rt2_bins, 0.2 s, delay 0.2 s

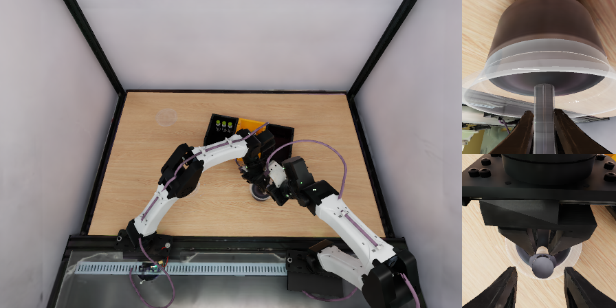R 219 -129 129, 34 43 -84, 77 -64 -1, 37. L 239 -109 71, -41 -44 -80, 73 -68 0, 15. Camera -133 -22 968, 49 5 -87, 11 -99 0

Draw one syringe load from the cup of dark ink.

0 128 128 126 128 128 128 157 128 128 128 128 128 128 255
